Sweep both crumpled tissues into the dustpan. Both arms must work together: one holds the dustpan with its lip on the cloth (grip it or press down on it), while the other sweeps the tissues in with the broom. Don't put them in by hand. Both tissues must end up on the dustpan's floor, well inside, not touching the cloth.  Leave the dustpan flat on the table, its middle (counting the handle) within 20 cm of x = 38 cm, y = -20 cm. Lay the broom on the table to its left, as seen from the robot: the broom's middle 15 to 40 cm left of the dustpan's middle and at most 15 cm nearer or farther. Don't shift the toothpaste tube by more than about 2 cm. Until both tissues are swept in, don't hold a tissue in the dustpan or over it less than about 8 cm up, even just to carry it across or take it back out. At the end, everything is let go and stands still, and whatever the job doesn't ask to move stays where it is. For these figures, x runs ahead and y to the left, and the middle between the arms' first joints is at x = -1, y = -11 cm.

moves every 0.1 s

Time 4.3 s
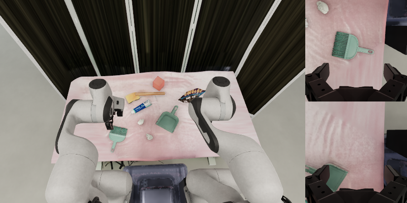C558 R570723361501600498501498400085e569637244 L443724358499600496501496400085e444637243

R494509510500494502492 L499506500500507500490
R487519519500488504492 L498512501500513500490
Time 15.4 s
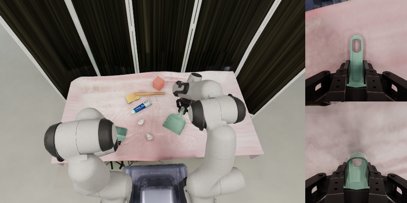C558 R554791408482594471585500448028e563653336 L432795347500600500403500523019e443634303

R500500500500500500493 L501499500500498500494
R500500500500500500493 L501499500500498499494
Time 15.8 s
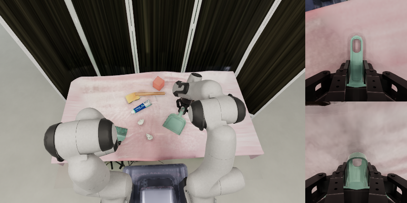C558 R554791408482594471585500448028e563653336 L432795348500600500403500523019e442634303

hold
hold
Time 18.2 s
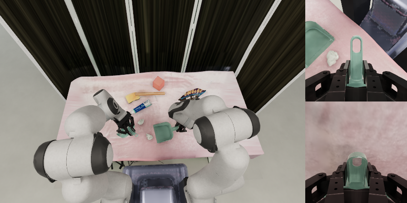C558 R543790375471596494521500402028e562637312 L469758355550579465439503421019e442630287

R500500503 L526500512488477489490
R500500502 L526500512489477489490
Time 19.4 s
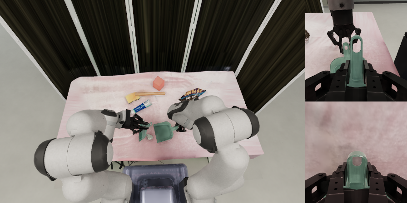C558 R543790376473596495520501402028e561637312 L491752364589545503502501400019e442630288

L503528504498488496490
L502529504499489497490
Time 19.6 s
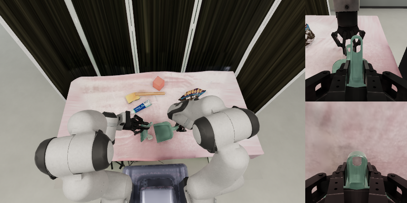C558 R543790376473596495520501402028e561637312 L492753364591541508509501400019e442630289

L501529503499490498490
L500529502499490498490
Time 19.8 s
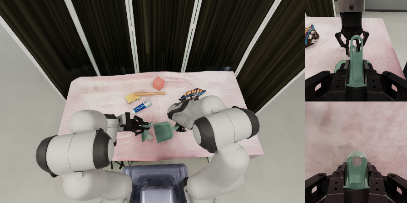C558 R543790376473596495520501402028e561637312 L493755365591539513514501401019e442630291

L499529501499490497490
L498527500499493499490
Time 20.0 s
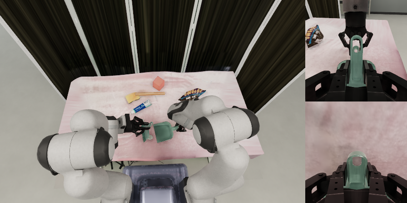C558 R543790376473596495520501402028e561637312 L493756365591537518519502402019e443631292

L498524499498496500490
L498520500
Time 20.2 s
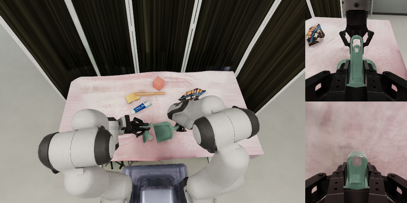C558 R543790376473596495520501402028e561637312 L493757365591537519520501402019e443631293

L499517501
L499517501
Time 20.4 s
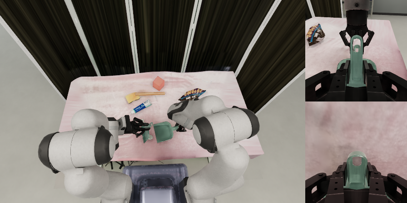C558 R543790376473596495520501402028e561637312 L493757365591537520521501402019e443631293

L499517500
L499516500
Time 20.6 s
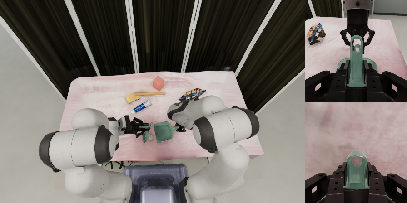C558 R543790376473596495520501402028e561637312 L493758365591537520521501402019e443631294

L499514500
L500509501
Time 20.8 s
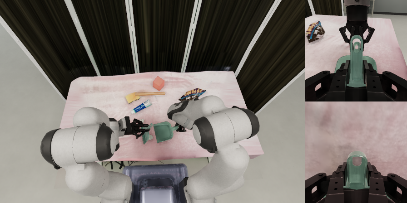C558 R543790376473596495520501402028e561637312 L492761364591537520521500402019e443632297

L500504502
L500500503
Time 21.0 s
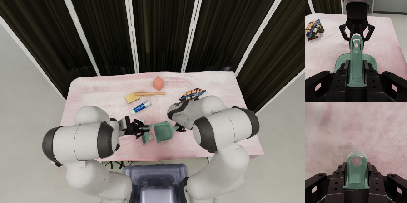C558 R543790376473596495521501402028e561637312 L492762365590538519521500402019e443632299

L500497502
L500497500
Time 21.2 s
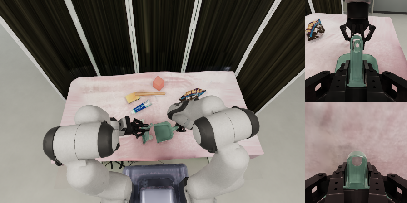C558 R543790376473596495521501402028e561637312 L492762365590538520521500402019e444632299

L500497499
L500497498
L500498498
L500498498
L500498498
L500498498
L500498498
L500498498
L500498498
L500498498
L500498498
L500498499
L500498499
L500498500
L500497500
R500500501500500497490 L507500501
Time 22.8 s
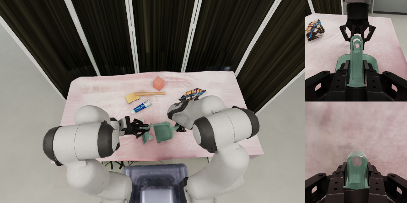C558 R543790375473596495521501402028e561637312 L493762365591538519521500402019e444632299

R500500501500500495490 L514503502
R500500501500500495490 L522507503
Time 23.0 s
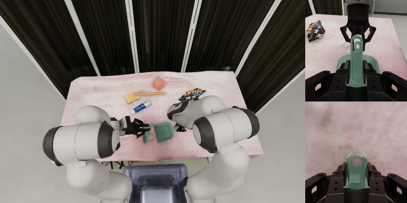C558 R543789375475597494522500402028e561637312 L494761365591537520522500402019e444632299

R499500501501501496490 L528511504500502500490
R500501500501501497490 L531512504
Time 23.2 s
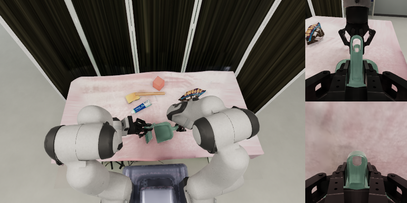C558 R542789375476597494522500403028e561637311 L498761365591536520522499402019e445632299

R500502500501501497490 L531514507
R501501501501501498490 L531515510500501503490
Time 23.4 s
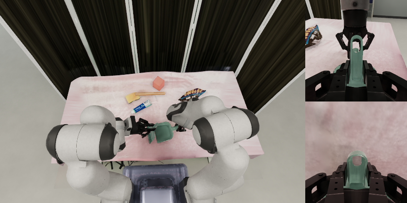C558 R542789376476597494522500403028e561637311 L502760365592535520521499402019e446632299

R501502500 L531517512500501503490
L531517512500501504490
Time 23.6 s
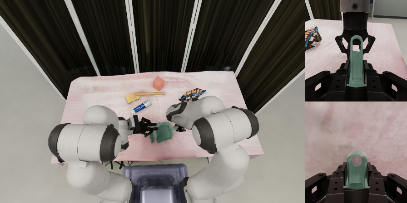C558 R542789376477597495522500402028e561637311 L507759366592535520522500402019e447632299

L531517512499501503490
L532517512499501503490
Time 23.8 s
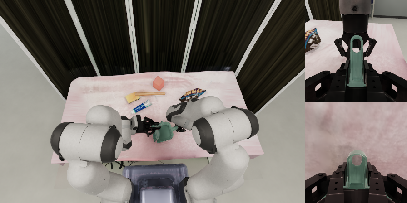C558 R542789375477597495522500402028e561637311 L511759367592535520521501402019e449632299

L532517512499501503490
L533519512499501504490
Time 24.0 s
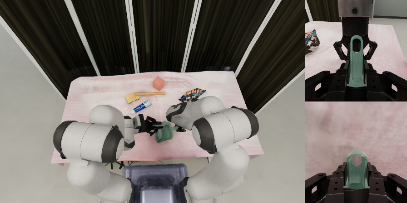C558 R543790375478597495521500402028e561637311 L515759368592535520521501402019e450633299

L534519512498501504490
L534520511498501503490
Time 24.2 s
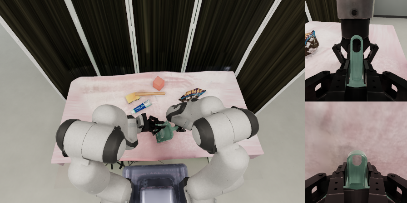C558 R543790375478597495521500402028e561637311 L518759369591535520521501402019e451633300

L535520511498501503490
L533520511498501503490
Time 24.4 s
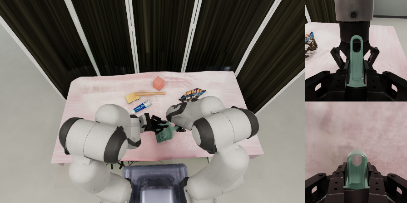C558 R543790375478597495521500402028e561637311 L523759370592535520521502402019e453633301

L531520511498501503490
R500497502 L521508511497500503490
